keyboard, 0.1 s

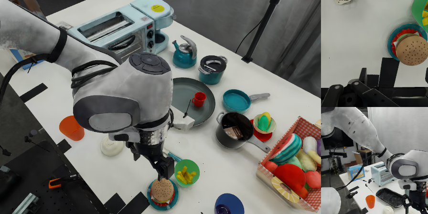R -33 565 196, -5 98 -18, 76 -8 -64, 88. Camera 688, 0 81 59, 100 0 0

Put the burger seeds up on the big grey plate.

> d4 s5 i1 e1
